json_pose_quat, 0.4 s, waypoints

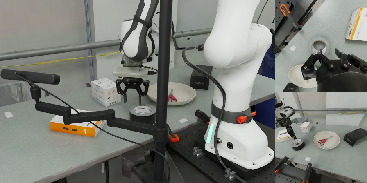R 399 113 86, -1 0 -100, 69 73 -1, 57. Camera -486 691 601, 76 -51 -41, -56 -83 0
{"arm": {"position": [0.399, 0.113, 0.086], "rotation": [0.004, -0.370, -0.929, 0.002], "gripper": 0.057}}

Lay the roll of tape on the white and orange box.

{"arm": {"position": [0.402, 0.115, 0.039], "rotation": [0.001, -0.372, -0.928, 0.002], "gripper": 0.056}}
